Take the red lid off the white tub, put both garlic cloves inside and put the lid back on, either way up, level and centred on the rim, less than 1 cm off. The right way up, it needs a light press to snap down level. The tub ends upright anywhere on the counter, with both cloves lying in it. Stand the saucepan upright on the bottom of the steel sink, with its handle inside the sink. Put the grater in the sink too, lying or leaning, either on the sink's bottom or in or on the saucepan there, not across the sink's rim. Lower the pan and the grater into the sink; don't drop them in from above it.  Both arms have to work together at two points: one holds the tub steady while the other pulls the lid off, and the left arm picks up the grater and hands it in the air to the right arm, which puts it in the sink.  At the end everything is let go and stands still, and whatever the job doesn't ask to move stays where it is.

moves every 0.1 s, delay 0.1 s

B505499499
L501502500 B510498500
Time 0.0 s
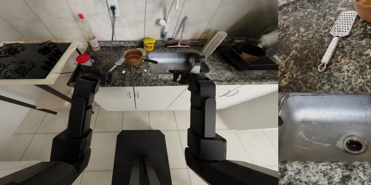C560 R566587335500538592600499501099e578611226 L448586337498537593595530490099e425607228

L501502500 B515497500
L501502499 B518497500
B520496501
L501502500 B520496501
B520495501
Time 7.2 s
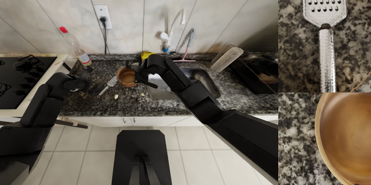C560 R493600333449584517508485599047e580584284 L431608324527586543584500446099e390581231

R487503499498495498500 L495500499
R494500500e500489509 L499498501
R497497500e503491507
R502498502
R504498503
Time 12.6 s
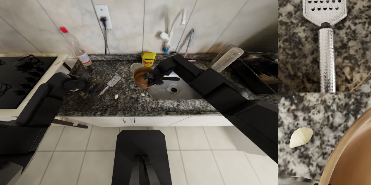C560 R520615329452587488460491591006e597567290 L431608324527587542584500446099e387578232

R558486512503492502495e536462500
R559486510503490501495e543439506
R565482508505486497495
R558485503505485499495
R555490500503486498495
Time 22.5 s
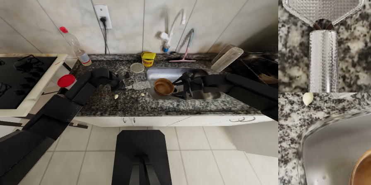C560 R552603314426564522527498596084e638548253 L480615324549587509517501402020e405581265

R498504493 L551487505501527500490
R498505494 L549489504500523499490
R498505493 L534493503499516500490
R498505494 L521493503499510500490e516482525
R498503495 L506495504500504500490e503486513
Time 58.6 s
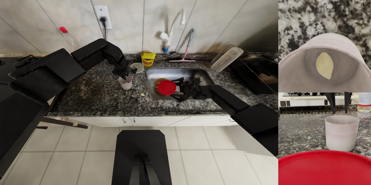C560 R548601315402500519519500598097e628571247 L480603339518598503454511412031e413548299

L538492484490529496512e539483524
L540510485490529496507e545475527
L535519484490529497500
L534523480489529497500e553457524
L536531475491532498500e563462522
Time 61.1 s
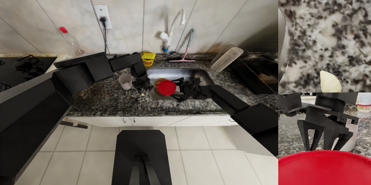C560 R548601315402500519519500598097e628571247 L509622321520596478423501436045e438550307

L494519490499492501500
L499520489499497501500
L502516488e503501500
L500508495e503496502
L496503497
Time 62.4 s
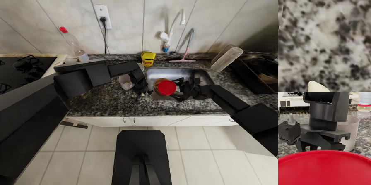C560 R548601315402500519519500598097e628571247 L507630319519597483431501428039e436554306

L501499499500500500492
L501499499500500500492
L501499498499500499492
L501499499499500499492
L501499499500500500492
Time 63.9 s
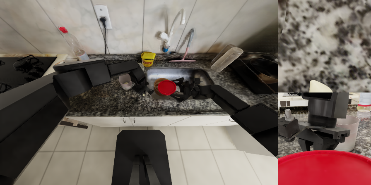C560 R548601315402500519519500598097e628571247 L508627318519597482431500427012e435551306

L481453516502494503500
L476451517500491504500e481450508
L468452523500488506500e481445505
L464452527500486507500
L459467529499483508500
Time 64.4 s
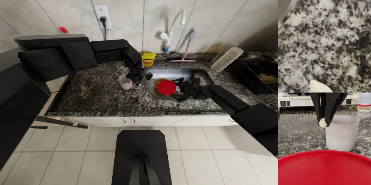C560 R548601315402500519519500598097e628571247 L498603326516597483444494417012e428532309

L457481531499480509500
L456499533498479509500
L456510533498479508500
L468512526499483506500
L477509517499489504500
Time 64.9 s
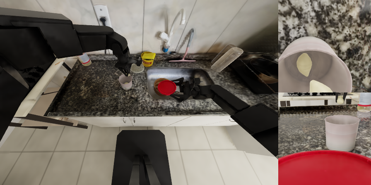C560 R548601315402500519519500598097e628571247 L481598339508598484473486405012e423519309

L489504508499494501500
L494502505500497500500
L496501502
L496501502
L496501502
L496501502
L496501502
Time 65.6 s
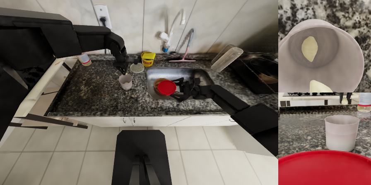C560 R548601315402500519519500598097e628571247 L477599342507599484479486403012e423520308

L498501500
hold
hold
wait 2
L500506499
L500513498
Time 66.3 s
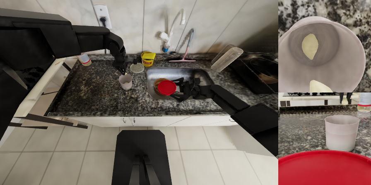C560 R548601315402500519519500598097e628571247 L476599343507598484480486403012e422520308

L500522496
L502525497
L503525497
L504524497
L507523497
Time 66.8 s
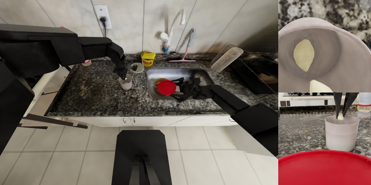C560 R548601315402500519519500598097e628571247 L475611341506598484481485403012e422527308

L509523496
L509520497
L508516498
L507508501
L506501502
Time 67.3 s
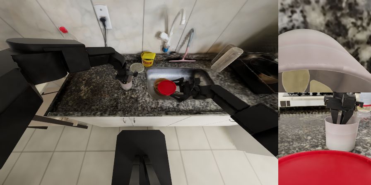C560 R548601315402500519519500598097e628571247 L475621339507598483481485403012e424534308

L506498502
L506498502
L506498502
L506498502
R500499500500500500505 L504498502
L502498501
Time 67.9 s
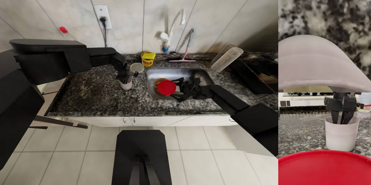C560 R548601315402500519519500598097e628571247 L477622339507598483480485403012e425535308

hold
hold
R495499504500499500500 L500499500499500500514
R489499509500498500500 L501500500499500500512
R474498522500496500500 L501495503500499500508
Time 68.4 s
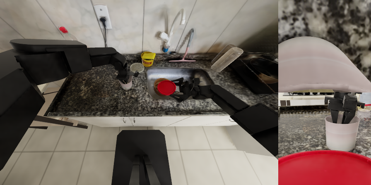C560 R547601316402500518518500598097e626572249 L477622339507598483480485403020e425535308

R463496534501495500500 L500489506
R453493542501494501500 L499477508
R451496543500493500500 L498468511
R455498543500494500500 L496464510501500499500
R459499542500495500500 L495464505501500498500
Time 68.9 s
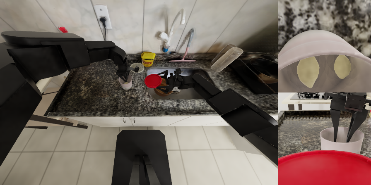C560 R526599330400499506506500600097e612577268 L478613342508598484481486403023e424530308

R473501530500497499500 L494464500501500494495
R484500522 L495464497503500491495
R497502511 L498463493504499486492
R502502507 L501461490506500483492
R502499505 L499470491505500487493e466501481
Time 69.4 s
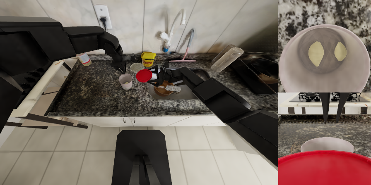C560 R515599340400498502502500600097e600576281 L477596343522597490482494402014e415522305

R501499505 L499479492504501491495e476503485
R501498505 L502491492501501494495
R501497504 L498500492499501499495
R501497503 L498502494
Re501495504 L498501496
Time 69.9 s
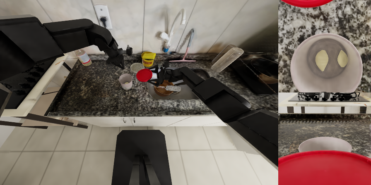C560 R515599340400499502502500600097e599575282 L477588343533594495481501402000e407522300

L498501495
R502500501 L498501496
R503499501 L498501496
R503499501 L499501497
R502499501 L499501498
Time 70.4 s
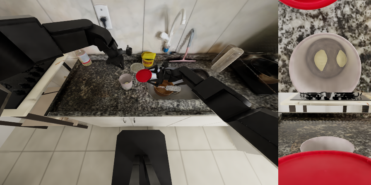C560 R514599340400499501501500600097e599574282 L477588342534594495481501402000e407522300

R503500501
R503500501
R503500501
R501500500
hold
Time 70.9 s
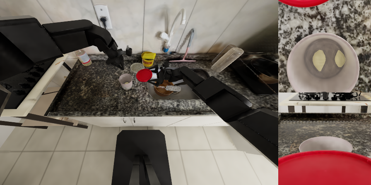C560 R515599340400499502502500600097e600574282 L477588342534594494481501402000e406522300

hold
hold
R494500499
R488500499
R472500498499498500500
R457500496
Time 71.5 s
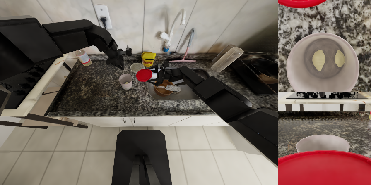C560 R514600341400501503503500600097e599575283 L477588342533594494481501402000e406522300

R445499496500498503500
R447499495500498502500
R455503495
R459506495
R465509496
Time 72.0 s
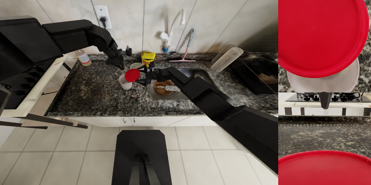C560 R494600341400500502502499600097e587578286 L477588342533594494481501402000e406522300

R469511496
R476510497
R480509497
R487505498
R491502498
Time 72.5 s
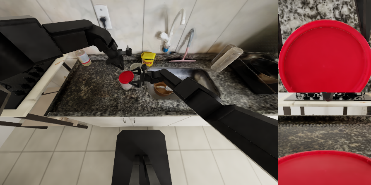C560 R484604340400500502502500600097e579580288 L477588342533594494481501402000e406522300

R494500498
R493499498
R493499498
R494499499
R497499499
hold
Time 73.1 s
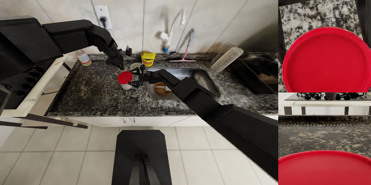C560 R482604340400500501501500600097e578580288 L477588342533594494481501402000e406522300

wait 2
R498500503
R496501505
R496501504
R497501501
hold
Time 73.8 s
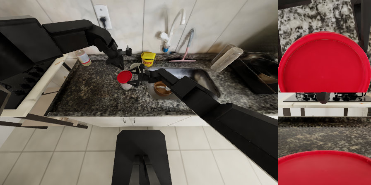C560 R481604341400499501501500600097e576579290 L477588342533594494481501402000e406522300

R500502500
hold
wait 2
R499503499 L500506499
R499505500 L500512498
R500508500 L499521498
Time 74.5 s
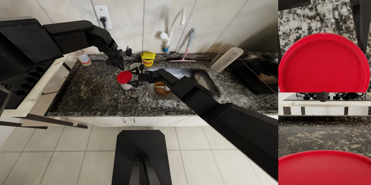C560 R481605341400500501501500600097e576579290 L477590341533594494481500402000e406523300

R500509500 L499523498
R500509500 L500521499
R500509500 L499518502
R500507500 L500515503
R501506500 L501513503
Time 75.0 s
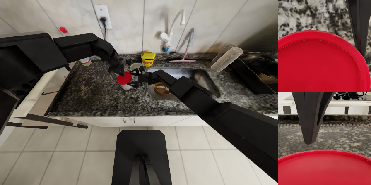C560 R481607341400498501501500600097e574579290 L475601339533594493480499402000e406529299

R502505499 L502511502
R501505499 L503509503
R501505499 L503507503
R501505499 L504507503
R501505499 L503506503
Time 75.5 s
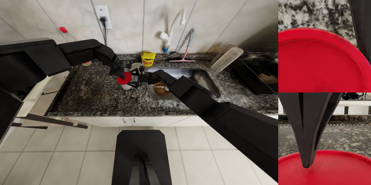C560 R480608341400498501501500600097e574579291 L475606338533594493481499402000e406533299

R501504499 L503508502
R501501499499500500514 L502509501
L502509501
R500497500 L502508501
R500497500 L502508500
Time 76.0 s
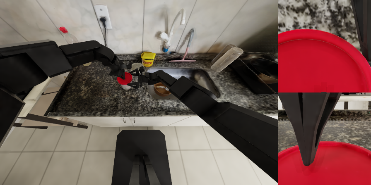C560 R481609342400501501501500600099e574578291 L476607339535594494481501402000e406534298

R507497501 L502508500
R514498500 L502508500
R524499500 L501508500
R533500501 L501508500
R532503501 L500508500
R526503500 L500508500
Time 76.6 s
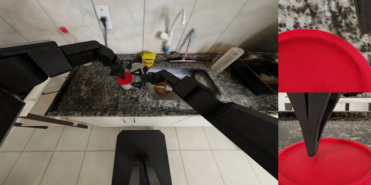C560 R488609342400500501501500600099e579578290 L476607339535593494481501402000e406534299

R514502498 L500507500
R507502498 L500508500
R505503498 L500508500
R505502498 L500508500
R505503498 L500508500
R505502498 L500508500
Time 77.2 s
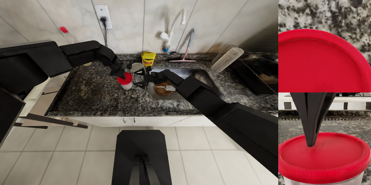C560 R492608342400499501501500600099e582577289 L476607339535593494481501402000e406534299

R505503499 L500508500
R504501500 L500507500
L500508500
L500508500
L500508500
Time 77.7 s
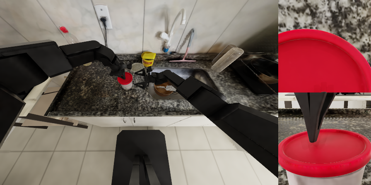C560 R493609341400500501501500600099e583577289 L476607339535593494481501402000e406534299

R505500500 L500501502
R510500500 L500495503
R519501501 L497480504501500502511
R525501500 L495467505501500501511
R522501500 L493453506502500499530
R516501501 L489451504502500500523
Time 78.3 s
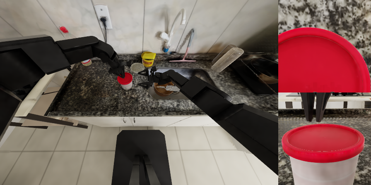C560 R501609342400499501501501600099e587576288 L475600339534594493482499402015e406530299

R505500500 L490464500502501501520
L495475500502501500510
L499487498500501499505
L499495499
L500495500
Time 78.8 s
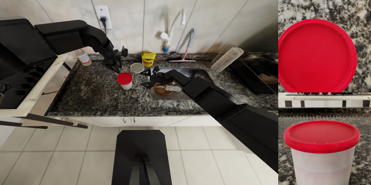C560 R503609342400499502502501600099e589576287 L472588340533594494481500402039e403521297

L500495500
L500495500
L500496500
L500498500
hold
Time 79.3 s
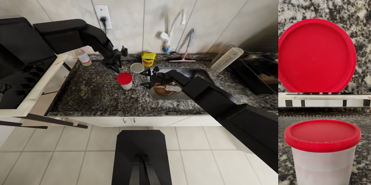C560 R503609342400500501501501600099e589576287 L472587340533594494481500402039e402521297

hold
hold
hold
hold
hold
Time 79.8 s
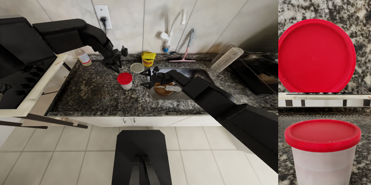C560 R503609342400500501501501600099e589576287 L472587339533594494481500402039e402521297

hold
hold
hold
hold
hold
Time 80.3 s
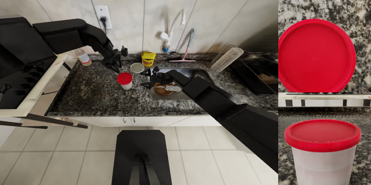C560 R503609342400500501501501600099e589576287 L472587339533594494481500402039e402521297

done
